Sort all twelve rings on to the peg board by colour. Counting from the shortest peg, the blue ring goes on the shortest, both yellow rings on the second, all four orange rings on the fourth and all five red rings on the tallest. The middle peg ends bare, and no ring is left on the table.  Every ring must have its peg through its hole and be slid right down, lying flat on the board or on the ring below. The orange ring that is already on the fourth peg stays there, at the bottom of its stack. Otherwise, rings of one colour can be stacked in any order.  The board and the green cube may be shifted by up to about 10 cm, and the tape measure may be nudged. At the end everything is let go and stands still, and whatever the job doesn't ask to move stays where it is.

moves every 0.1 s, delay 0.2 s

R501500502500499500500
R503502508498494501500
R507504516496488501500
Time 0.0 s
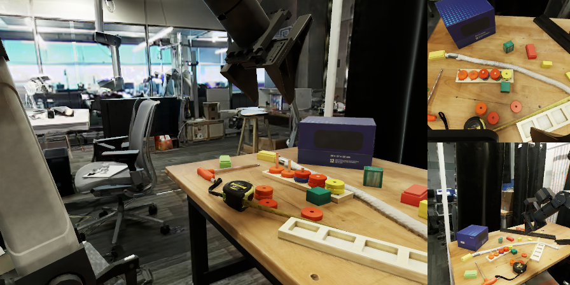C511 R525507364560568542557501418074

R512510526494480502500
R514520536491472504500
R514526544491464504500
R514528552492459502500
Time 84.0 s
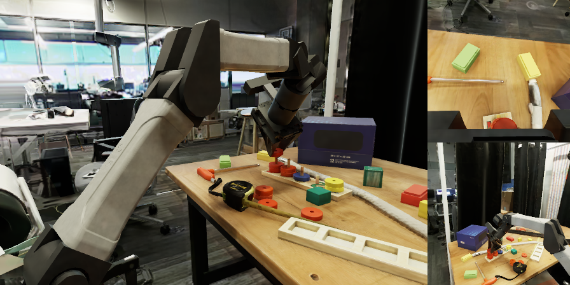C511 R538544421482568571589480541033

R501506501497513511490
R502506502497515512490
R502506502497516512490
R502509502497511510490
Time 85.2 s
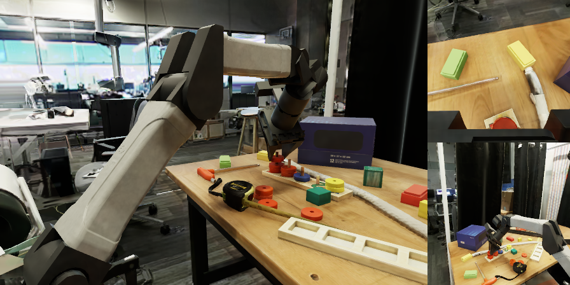C511 R539547421486570570597497522033

R500506502
R499506502
R499506502
R499506502
R499505501
R499503501
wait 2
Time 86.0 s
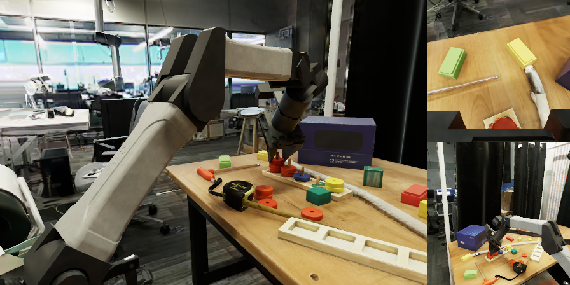C511 R539549421486570570598498522033

hold
hold
hold
hold
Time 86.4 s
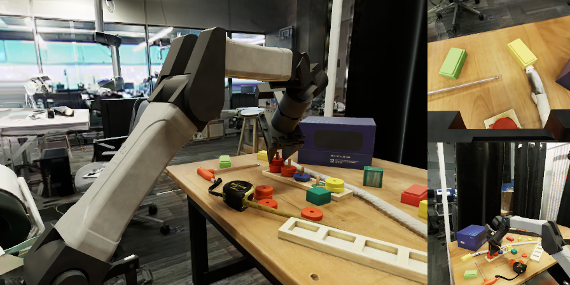C511 R539549422485570570598498522033

R500500501500500500518
R500500501500500500518
R500499500500500500514
hold
R501498500
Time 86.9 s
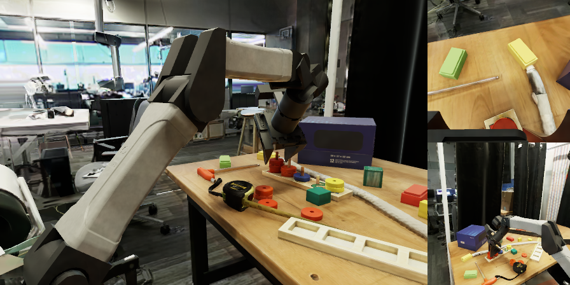C511 R539549422485570570597499522050

R501498500
R501498500
R501498500
R500490500501500499500
R500484500502500497500
R500472500504500495500
R500460499506500493500
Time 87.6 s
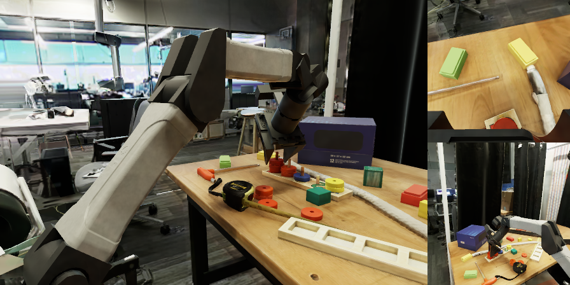C511 R539549421485570570597499522048

R500455499507500492500
R499450498508500492500
R507446491508500490500
R514446484508501490500
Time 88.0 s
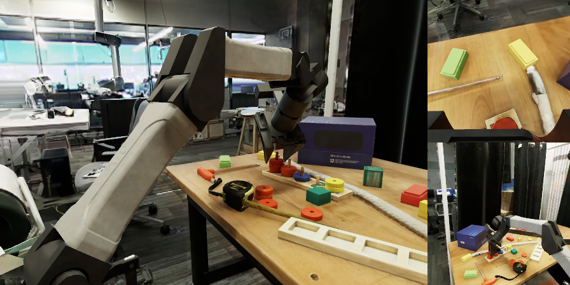C511 R538547421486569571597498522048

R523455475506501491500
R530463466505501491500
R533469464504501490500
R522478476504499492500
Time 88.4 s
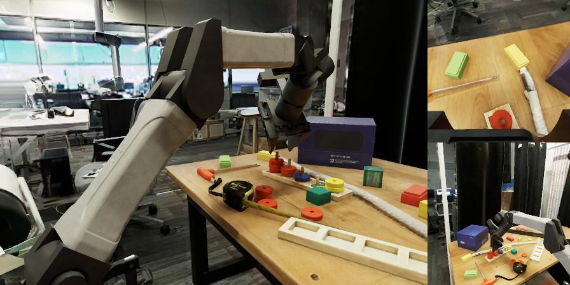C511 R543539415489568573598495520048

R518485477503499493500
R518491473502498495500
R519495467500499497500
R518493475501499496500
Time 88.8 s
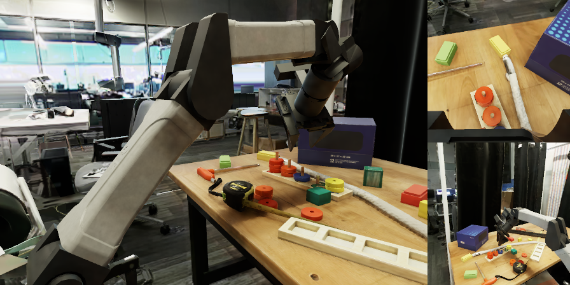C511 R550538406492568573598492518048

R520498477501499496500
R515504478500499498500
R513506478
R514505479500499499500
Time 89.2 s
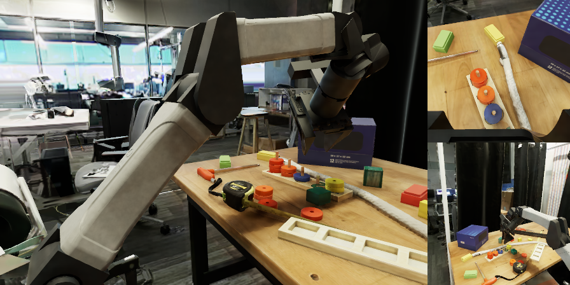C511 R555538397493568573598493516048

R511505480
R509503489
R506502492501498498500
R503502494501498499500
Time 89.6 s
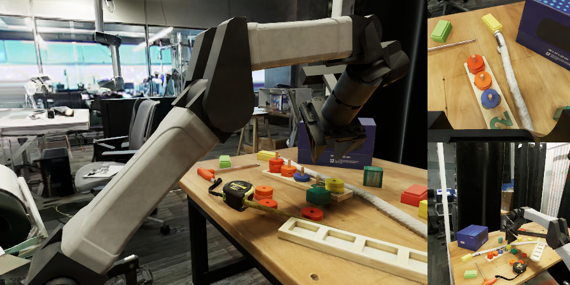C511 R559541391493569572599494515048

R503504493500499500500
R504506491
R503507491499499502500
R503508491
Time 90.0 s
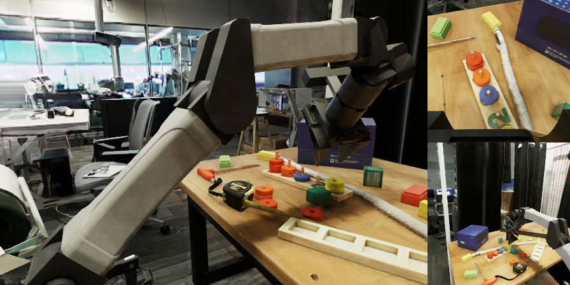C511 R560542390492569572599494516048

R505506493
R505500495
R503497496
R502497497
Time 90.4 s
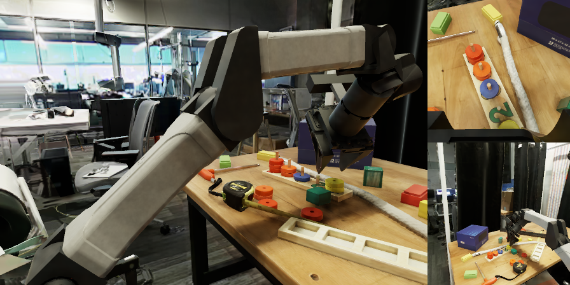C511 R560545388490570571599498516048

R502497497
R502498497
R502498498
R502498497
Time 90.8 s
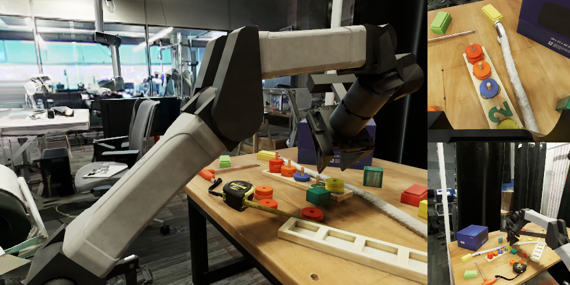C511 R560545388490569571599497517048

R501497498
R500497499
R499497500
R499497500
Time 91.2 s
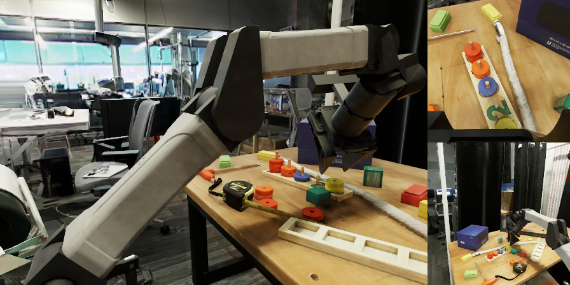C511 R561545387490569572598496517048

R499498500
R499497500
R499497500
R499497500
R499497500
R499497500
R500497500
R500495501
R500495501
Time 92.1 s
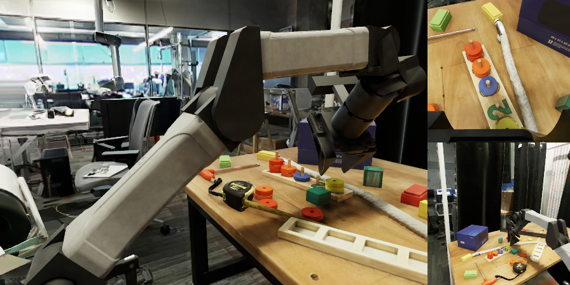C511 R560546387490569571598497517048

R502501501500501501500
R504505501499501502500
R505509501
R507513502
R505523501498501505500
R505526501498501506500
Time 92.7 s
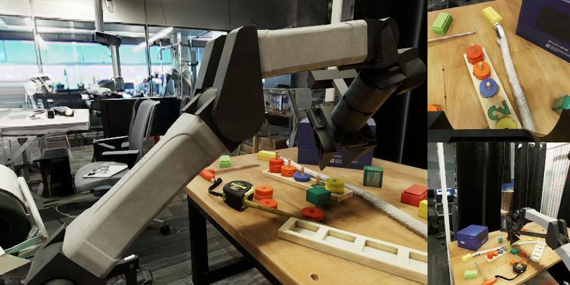C511 R560543387491569572598495517048

R505529501497501506500
R503529500497501506500
R503526500498501506500
R503523500498501505500
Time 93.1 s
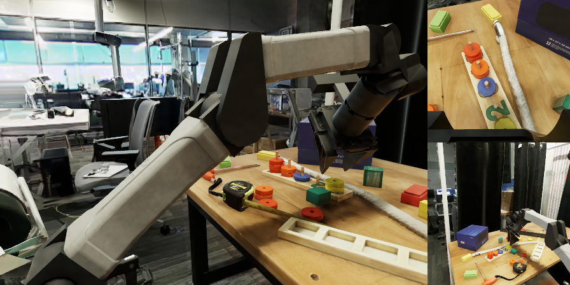C511 R561546387490569571598497517048

R503523500498501505500
R503523500498501505500
R503523500498501505500
R503523500498501505500
R502519500498501504500
R502509499
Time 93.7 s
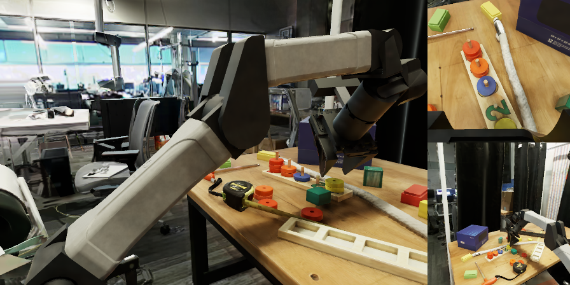C511 R561549387488570571599500517048

hold
R502497499
hold
hold
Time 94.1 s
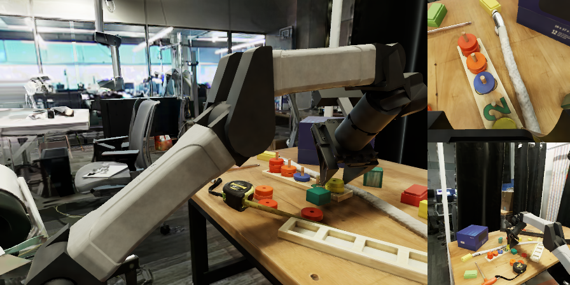C511 R562552387487570570599502517048

hold
hold
R500500500500500500470
R500500500500500500470
R500500500500500500483
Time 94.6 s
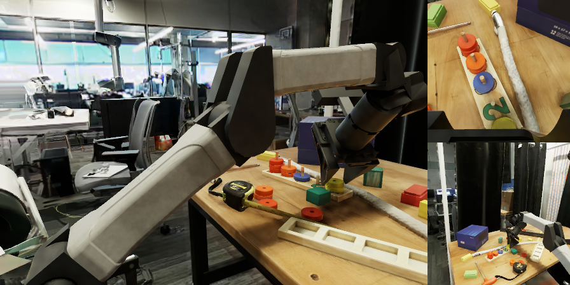C511 R562552387487570570599502517036

R500500500500500500487
R500494500500500499487
R500488500501500498487
R500479500502500495490
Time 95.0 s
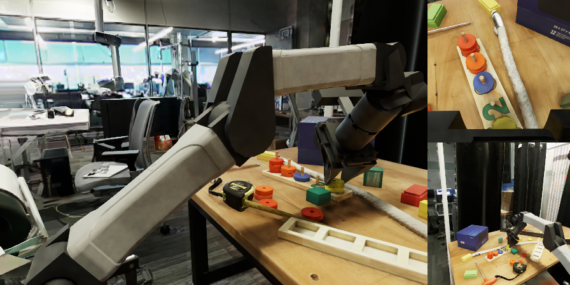C511 R562551387487570570599502516033

R499474499502500494490
R498471499502500494490
R497467499503500493490
R497464499503500492490
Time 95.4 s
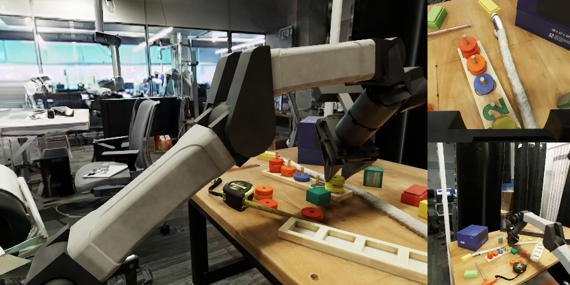C511 R562550387488570571599501516033

R497463499503500492490
R495469504503498491490
R493476509503495489490
R487486514502493489490
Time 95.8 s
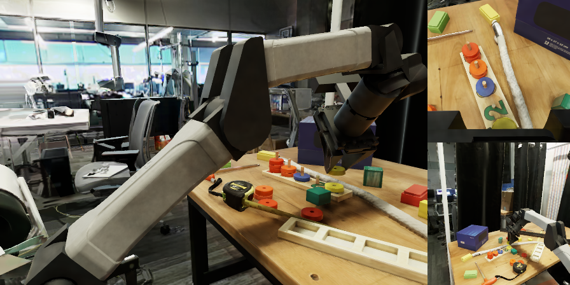C511 R562544387491569572599495516033

R483492515502491489490
R479496518501490490490
R479496517501490491490
R484493511501493493490
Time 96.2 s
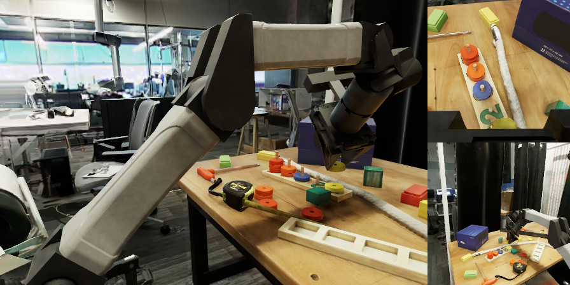C511 R561544390494568573597486521033

R487492507500495494490
R489491505501496494490
R489492506501495494490
R488493507501495495490
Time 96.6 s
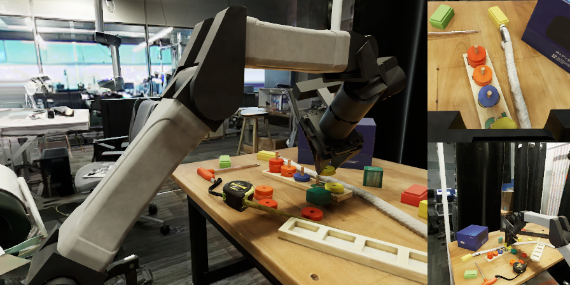C511 R559547392493568573596484524033

R488494507500495495490
R487494507500495495490
R488492506501496495490
R489492506501496496490
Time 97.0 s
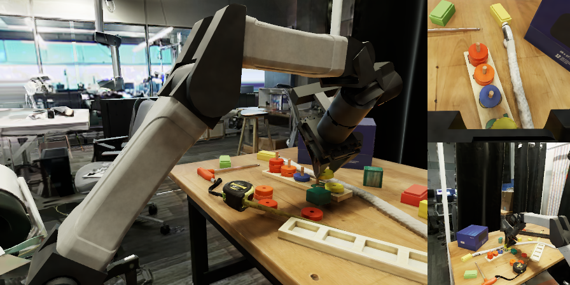C511 R558549393493568573595483526033

R490492505500497497490
R490491505500497497490
R490491505500497497490
R490491505500497497490
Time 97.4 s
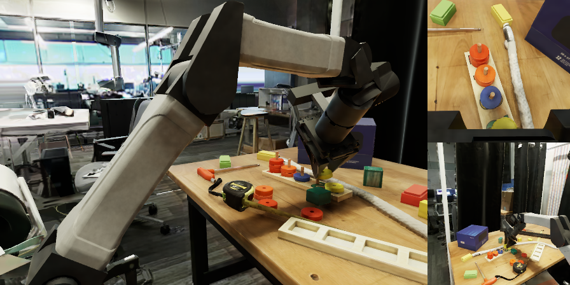C511 R558549393493568573595482526033

R492492504500497497490
R496492502501498497490
R500494499
R501498499
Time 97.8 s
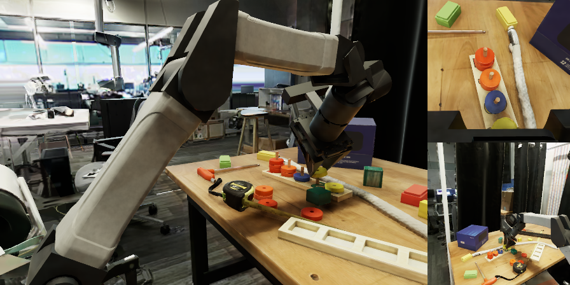C511 R555547395492569572594480529033

hold
hold
hold
hold
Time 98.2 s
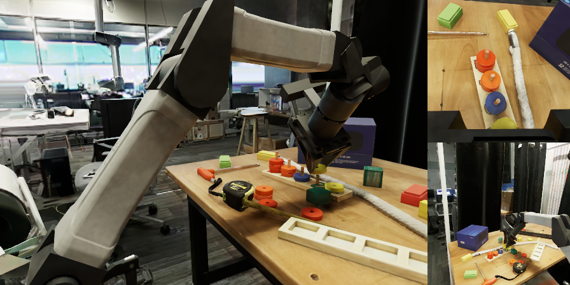C511 R555547395493568573593479529033

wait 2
R500501499
R500503499500500501490
R499505500
R499505500499500502490
R499507500
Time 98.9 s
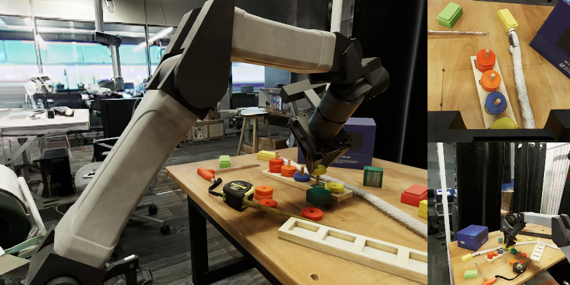C511 R555547395493568573593479529033

R500508500
R500509500499500503490
R500510500499500503490
R500509500499500503490
R499509501499500503490
R499509501499500503490
R500509501499500503490
R500509500
R501508501
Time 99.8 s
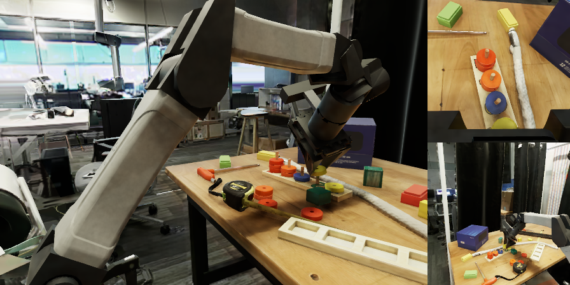C511 R555547395492569572593480529033

R501506502
R501502502
R502501501
hold
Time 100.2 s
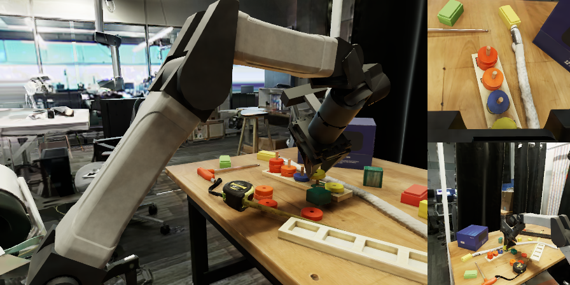C511 R555549395491569572594482529033

hold
hold
hold
R500500500
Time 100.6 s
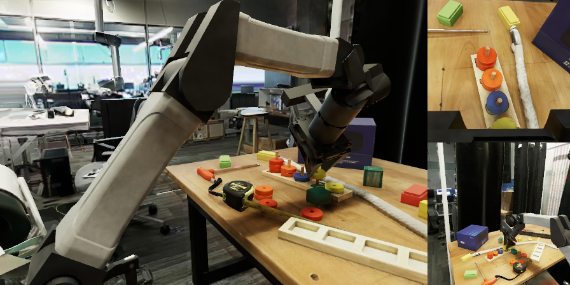C511 R555549395491568572594482530033

R501499501501500500490
hold
R502500501500500499490
R502499502
R503500501
R503500500
R501501500
R501500500
R501499500
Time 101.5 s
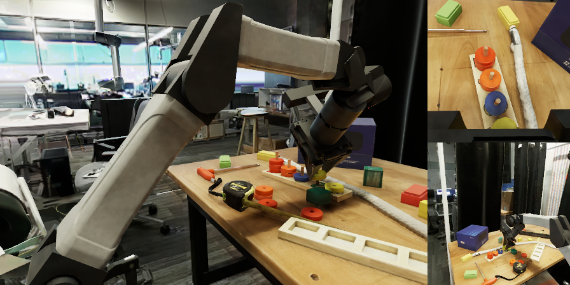C511 R556550396490568572594482530033

hold
hold
hold
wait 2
R499500498
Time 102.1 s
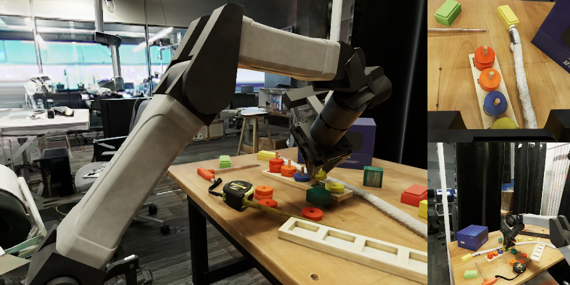C511 R556550396491568572594481530033

R498500498
R498499498
R498498499
R498497498
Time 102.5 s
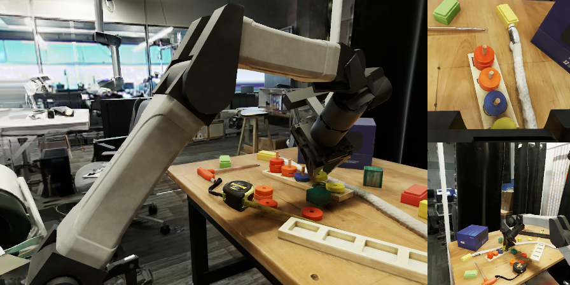C511 R556551396491568572594481530033

R499497498
R499497499
R499497499
R499500499
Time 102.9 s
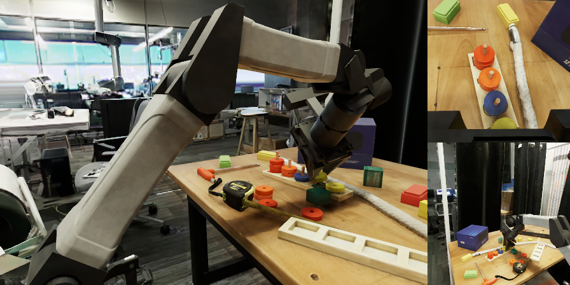C511 R556551396491568572594481530033

R501502499500500500490
R501503500
R501504501500503503490
R501505501499505505490
R502506501499509508490
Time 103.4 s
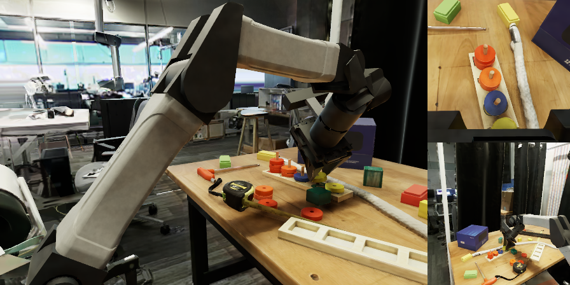C511 R556551395491569572594481529033

R502506501499512510490
R503506502499514511490
R502507502499514512490
R501509502499510510490
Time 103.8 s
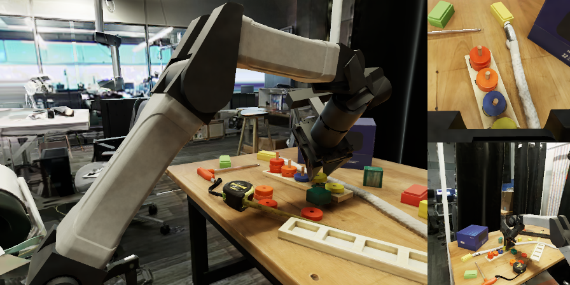C511 R556551395494569572597488520033

R501510502500506507490
R501509503500503505490
R501509503500501504490
R501509503
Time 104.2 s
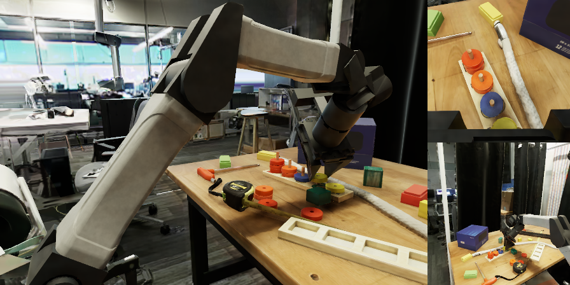C511 R556551395495569572599494512033

R502509503
R502509503
R502508503
R502504503
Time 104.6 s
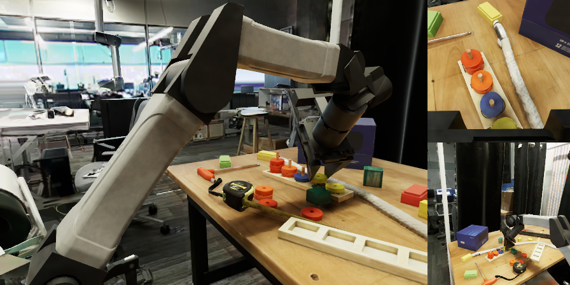C511 R556553395495569572599496512033

R502498503
R501499502
R501499502
R501499501
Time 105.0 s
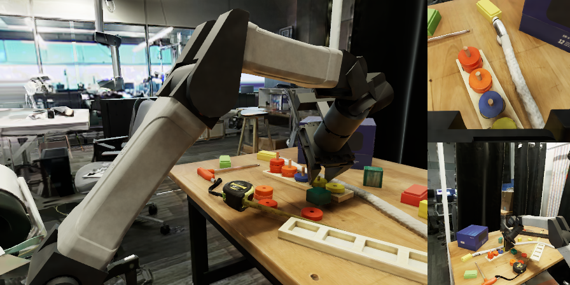C511 R556554395494569572599497511033

hold
hold
hold
R500499501500500499518
